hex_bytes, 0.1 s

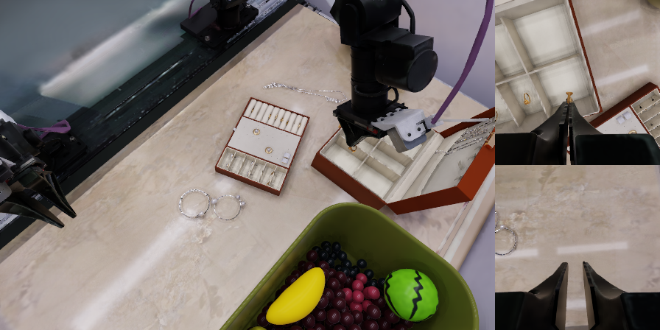R -272 474 145, 63 52 -57, -69 6 -72, 16. L 222 529 318, 23 87 -45, -86 -4 -51, 2. Camera 645, 2 89 45, 100 -2 0

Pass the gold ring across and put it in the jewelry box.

7FC8258007D97FD810CF87B980888C7F87BA804FFF
